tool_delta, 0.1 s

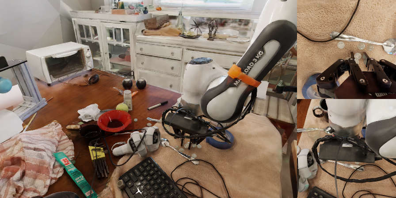R 151 513 497, 0 100 0, -85 0 52, 28. Camera 538, 0 52 85, 100 0 0

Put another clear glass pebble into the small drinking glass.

R501502514500500500499
